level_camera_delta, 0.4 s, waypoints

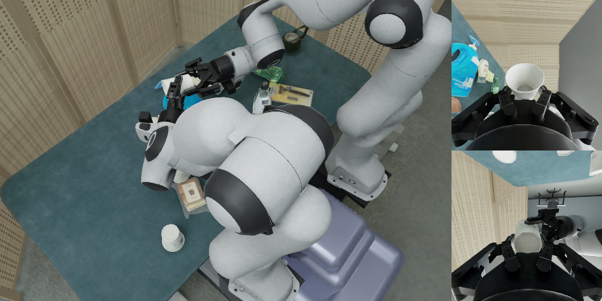R -119 806 718, -88 1 -47, 47 1 -88, 57. L -130 808 704, 13 0 99, -2 -100 0, 64. Camera 1121, 1 86 52, 100 -1 0

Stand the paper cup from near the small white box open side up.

R501501497500500500501 L494502499501500501500
